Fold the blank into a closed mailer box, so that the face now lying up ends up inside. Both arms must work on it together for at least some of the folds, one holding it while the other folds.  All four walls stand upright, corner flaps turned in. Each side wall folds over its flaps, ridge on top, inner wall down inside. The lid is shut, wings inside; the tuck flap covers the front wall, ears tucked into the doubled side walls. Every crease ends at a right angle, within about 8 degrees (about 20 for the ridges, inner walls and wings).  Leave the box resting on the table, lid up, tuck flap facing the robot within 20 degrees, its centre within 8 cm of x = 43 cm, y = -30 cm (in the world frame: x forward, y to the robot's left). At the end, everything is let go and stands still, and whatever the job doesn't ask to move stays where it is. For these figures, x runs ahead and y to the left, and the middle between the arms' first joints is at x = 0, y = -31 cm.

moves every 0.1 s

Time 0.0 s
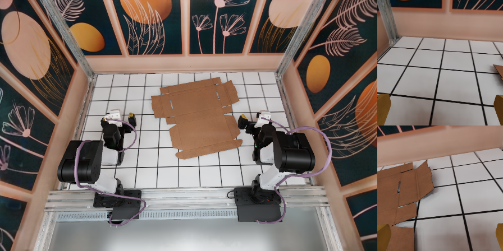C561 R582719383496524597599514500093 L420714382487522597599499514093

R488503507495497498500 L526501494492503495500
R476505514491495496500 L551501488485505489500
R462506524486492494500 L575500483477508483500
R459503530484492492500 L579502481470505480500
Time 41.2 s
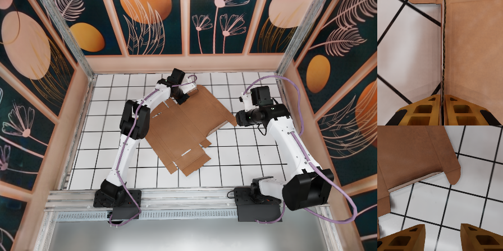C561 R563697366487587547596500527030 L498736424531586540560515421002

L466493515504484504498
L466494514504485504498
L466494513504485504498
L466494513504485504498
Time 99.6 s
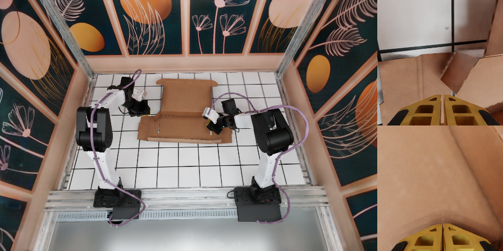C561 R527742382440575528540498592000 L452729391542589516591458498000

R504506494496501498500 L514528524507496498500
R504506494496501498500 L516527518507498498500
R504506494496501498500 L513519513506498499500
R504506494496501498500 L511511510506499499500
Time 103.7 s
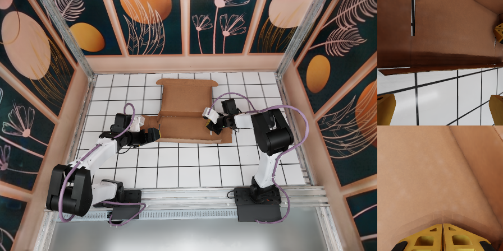C561 R527742382440575528540498592000 L462722353558573536578438499084

R504506494496501498500 L504509492503501497500
R504506494496501498500 L503514500502500498500
R504506494496501498500 L503509505503501498500
R504506494496501498500 L504505508504501498500
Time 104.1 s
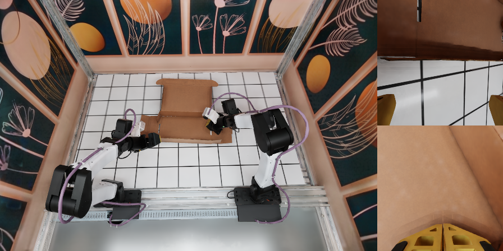C561 R527742382440575528540498592000 L462727350559573535578437500084

R504506494496501498500 L504503508505501498500
R504506494496501498500 L503504507504501498500
R504506494496501498500 L503504506503501498500
R504506494496501498500 L503504507503501498500
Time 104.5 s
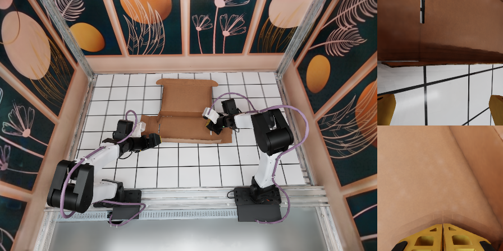C561 R527742382440575528540498592000 L462730351559573536578437500084

R504506494496501498500 L503504507503501498500
R504506494496501498500 L503503506503501498500
R504506494496501498500 L503500505503501498500
R504506494496501498500 L503497505503501498500
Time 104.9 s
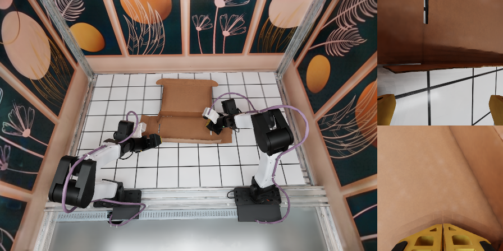C561 R527742382440575528540498592000 L463732352559572536578437500084

R504506494496501498500 L502496504503501498500
R504506494496501498500 L502496503503501498500
R504506494496501498500 L502496503
R504506494496501498500 L503496502
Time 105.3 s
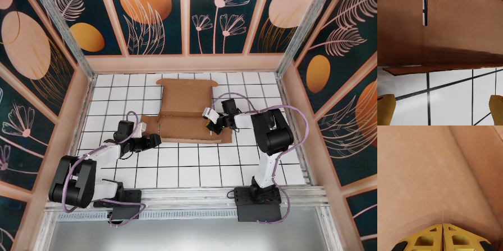C561 R527742382440575528540498592000 L463732352559572537578437499084

R504506494496501498500 L503496502
R504506494496501498500 L502497501
R504506494496501498500 L501498501
R504506494496501498500
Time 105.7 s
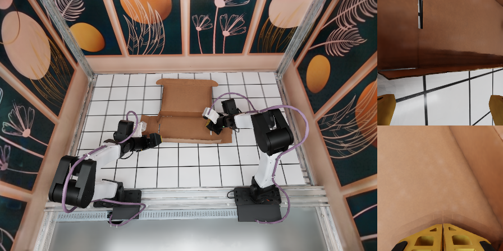C561 R527742382440575528540498592000 L463731353560570537577436497084

R504506494496501498500
R504506494496501498500
R504506494496501498500
R504506494496501498500 L501500510
R504506494496501498500 L502500521
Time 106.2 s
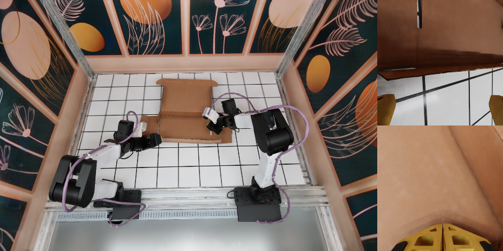C561 R527742382440575528540498592000 L464732353561571536577436498084

R504506494496501498500 L504498529
R504506494496501498500 L507491537503500500500
R504506494496501498500 L511486538506500500500
R504506494496501498500 L514488533505500500500
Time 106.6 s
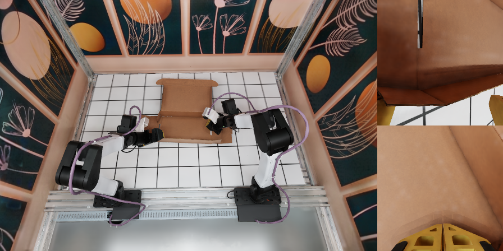C561 R527742382440575528540498592000 L465733360561572535577436498084

R504506494496501498500 L515491527504500500500
R504506494496501498500 L516492522
R504506494496501498500 L514493519502498501500
R504506494496501498500 L513492518502496501500
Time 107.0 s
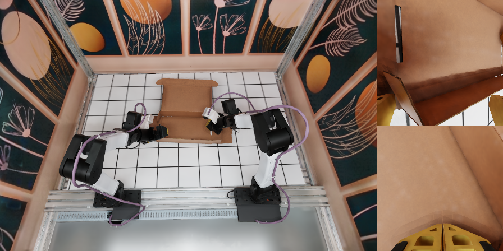C561 R527742382440575528540498592000 L471733363563571533576435496084

R504506494496501498500 L508493517503496501500
R504506494496501498500 L503494516503495502500
R504506494496501498500 L488489516503495502500
R504506494496501498500 L477485515502496502500
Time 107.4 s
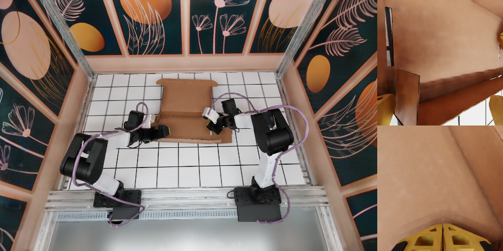C561 R527742382440575528540498592000 L471732364562570534576435496084

R504506494496501498500 L466480519503496502500
R504506494496501498500 L459476521504497501500
R504506494496501498500 L471477515504499501500
R504506494496501498500 L471480512504501501500
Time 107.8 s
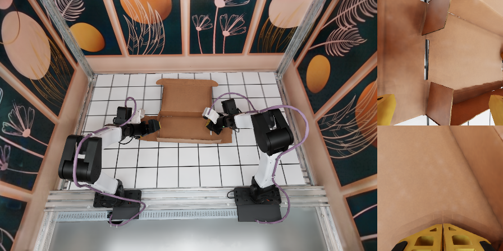C561 R527742382440575528540498592000 L460729369559570539577436499084

R504506494496501498500 L469483510503501500500
R504506494496501498500 L468483511503500500500
R504506494496501498500 L465486511504500500465
R504506494496501498500 L467490507503501500465
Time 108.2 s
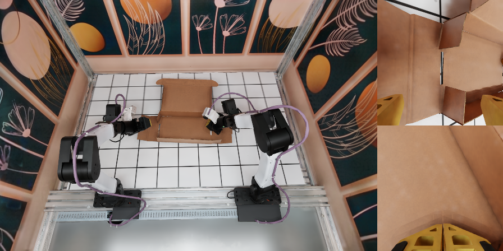C561 R527742382440575528540498592000 L449726372559569543577436499059

R504506494496501498500 L474493505502501500481
R504506494496501498500 L480504503
R504506494496501498500 L487512501499503500500
R504506494496501498500 L487516501
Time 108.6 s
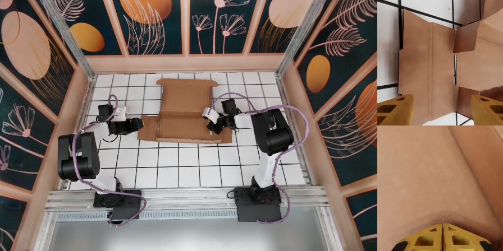C561 R527742382440575528540498592000 L444728373558568544577436498050

R504506494496501498500 L488514502
R504506494496501498500 L489511503
R504506494496501498500 L492506503
R504506494496501498500 L494506503
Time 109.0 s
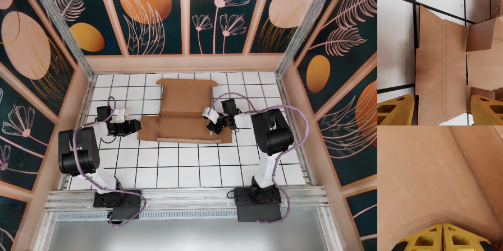C561 R527742382440575528540498592000 L441732373559569543577436497050

R504506494496501498500 L497507502
R504506494496501498500 L497509501
R504506494496501498500 L497511499
R504506494496501498500 L498512498
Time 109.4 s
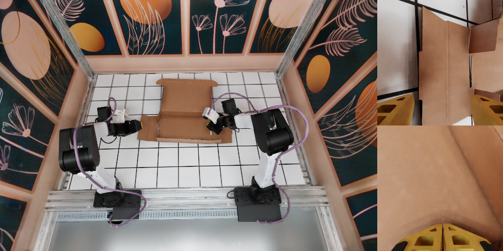C561 R527742382440575528540498592000 L440734374559568543577436496050

R504506494496501498500 L498511499
R504506494496501498500 L497508499
R504506494496501498500 L497504499
R504506494496501498500 L498503499
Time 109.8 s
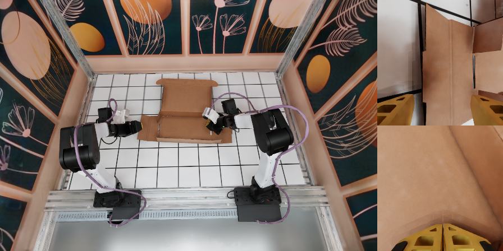C561 R527742382440575528540498592000 L440735374559568544577436496050

R504506494496501498500 L498503498
R504506494496501498500 L498503498
R504506494496501498500 L498503498
R504506494496501498500 L498503498
R504506494496501498500 L499502498
